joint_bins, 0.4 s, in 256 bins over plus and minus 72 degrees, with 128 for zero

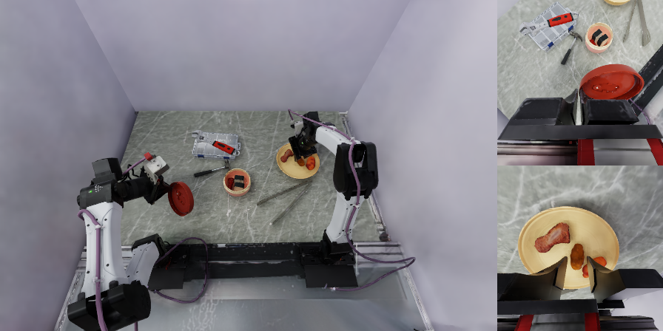R joints 5 116 84 -38 -5 -14, 421 -259 35, 32 11 -94, 34 -94 0, 42. L joints 20 49 50 -63 48 55, 197 260 189, 54 -61 -58, -74 -67 1, 4. Camera -122 8 857, 52 -3 -85, -2 -100 2

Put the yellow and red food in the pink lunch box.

128 128 128 127 128 128 107 128 128 128 128 128 128 0
